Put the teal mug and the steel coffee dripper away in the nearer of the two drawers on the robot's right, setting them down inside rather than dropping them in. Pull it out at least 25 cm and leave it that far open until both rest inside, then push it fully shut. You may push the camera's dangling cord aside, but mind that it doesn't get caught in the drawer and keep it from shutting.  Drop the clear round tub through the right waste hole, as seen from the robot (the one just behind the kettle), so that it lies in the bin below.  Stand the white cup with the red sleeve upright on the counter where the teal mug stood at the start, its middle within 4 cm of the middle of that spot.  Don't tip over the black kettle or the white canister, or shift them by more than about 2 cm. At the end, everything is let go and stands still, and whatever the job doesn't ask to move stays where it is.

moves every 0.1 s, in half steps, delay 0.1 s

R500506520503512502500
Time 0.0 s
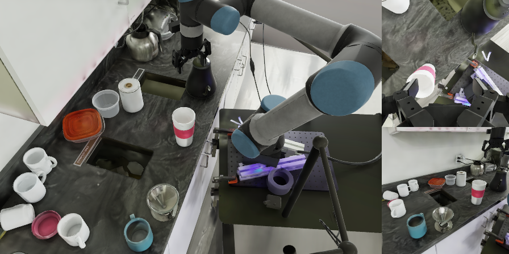C551 R503682463501600501587498550085

R503520575507540508500
R518536645512578517500
R542548696517606523500
R570552705521616526500
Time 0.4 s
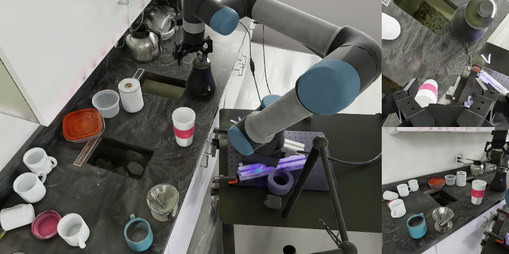C551 R505686484494599510599505513085

R584544677517604523500
R569532618511572516500
R537516554504534508500
R512510511500508500500
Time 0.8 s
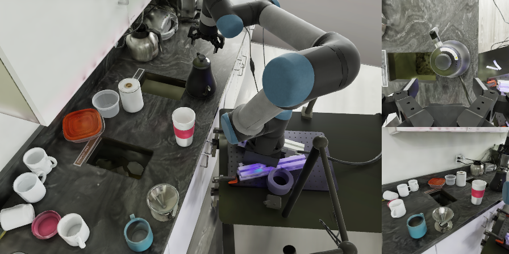C551 R517692509491597523592517465085

R504506498
R501506498
R500506497
R500504497
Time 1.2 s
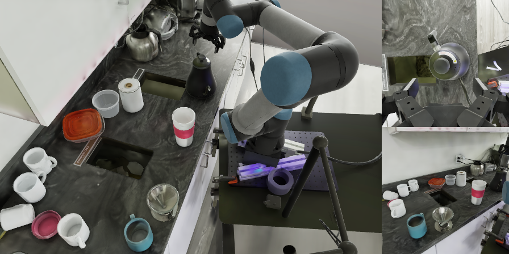C551 R517692509491597522592516465085

hold
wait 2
R504510511499506502500
R515536539495520506500
R535576579490542513500
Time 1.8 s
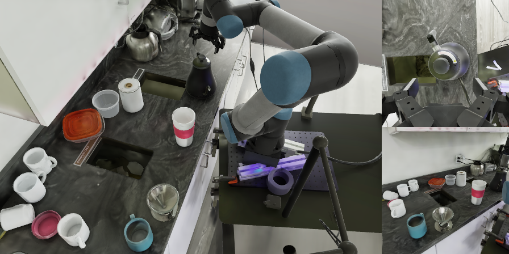C551 R518696513491597521589518458085

R561614615487564517500
R593644632483582522500
R623666632481594525500
R647678614480602530500
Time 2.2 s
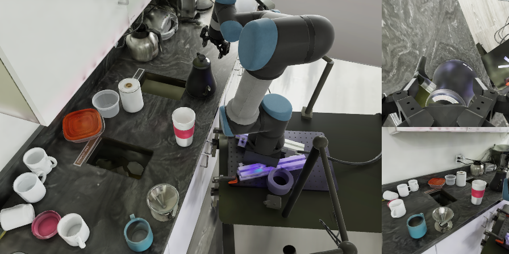C551 R535722535487598517554521419085

R659678589481604531500
R661668560483602532500
R650648531485594529500
R628624510488582526500
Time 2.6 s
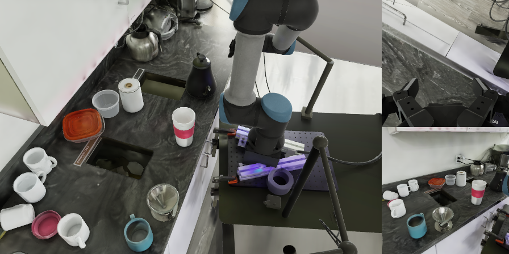C551 R562751545478596517493516402085

R597592498490562520500
R561556496495540514500
R528524496498518506500
R510506497499506502500
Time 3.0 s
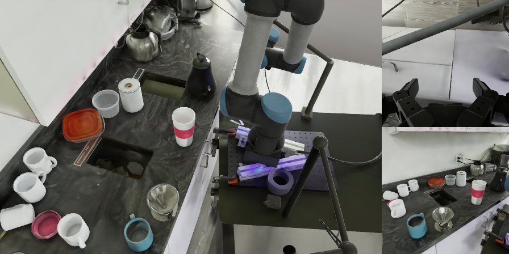C551 R572760545476595520470512405085

hold
hold
hold
hold
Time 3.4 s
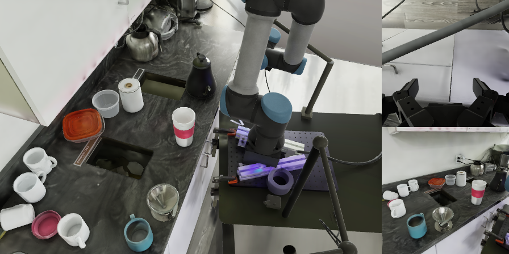C551 R572761545475595519469511405085

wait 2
R503504510503500500500
R505516536508500499500
R505532572516498499500
R502550600521498499500
R495566612526496499500
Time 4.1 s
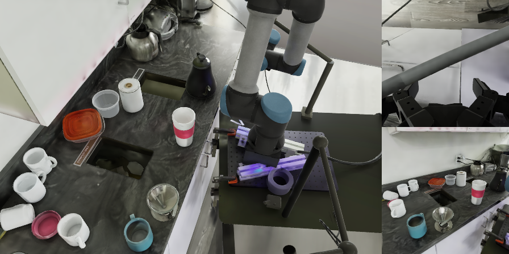C551 R574767558476593529470521407085

R488578612527496501500
R481582601529494502500
R477578583526494502500
R475566559522496501500
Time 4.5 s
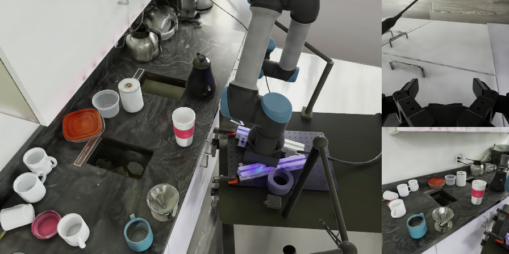C551 R572781575475587543472536411085

R479544534513496500500
R486520515506498499500
R492504504
R494500501
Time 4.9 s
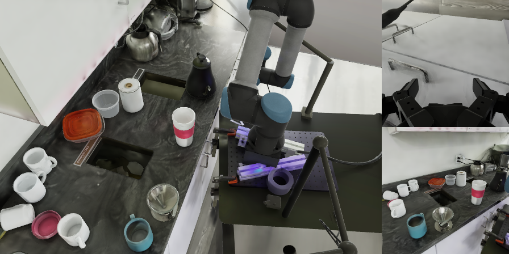C551 R570785578475585546472540412085

R493500500
R493500500
R494500501
hold
hold
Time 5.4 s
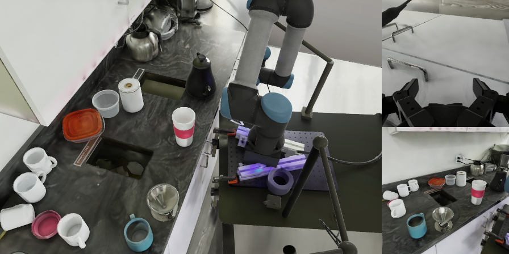C551 R569785578474585546473540412085

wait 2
R496506509
R493514520
R491514521
R493516515
R493518510
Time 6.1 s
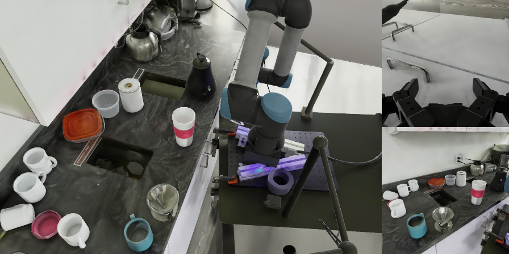C551 R568787581474585546473540412085

R494522511
R494518511
R496514509
R495512506
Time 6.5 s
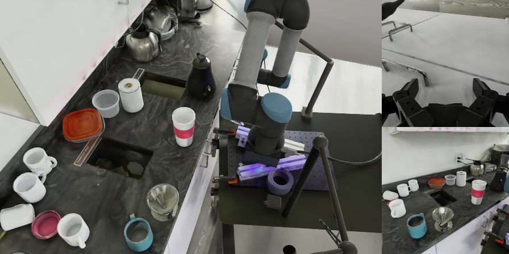C551 R567790583474585546473540412085

R498512506
R498510506
R498510506
R495508506
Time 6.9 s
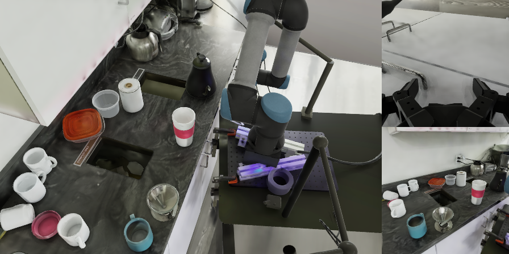C551 R567792584474585546473540412085

R497508508
R497508508
R502508504
R504504501
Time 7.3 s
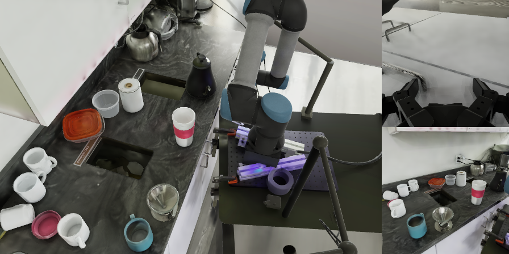C551 R566794585474585546473540412085

R511502498
R515500497
R525500494
R529500492
